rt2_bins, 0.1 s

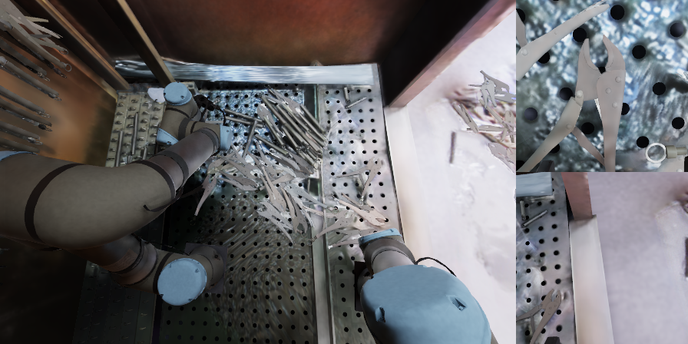R 375 -548 549, 48 -1 -88, 0 -100 1, 87. L 529 402 117, 2 -1 -100, -39 -92 0, 87. Camera 171 93 985, 24 6 -97, 10 -99 -4

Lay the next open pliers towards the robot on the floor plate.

1 128 128 128 128 128 128 2 128 128 128 128 128 128 0
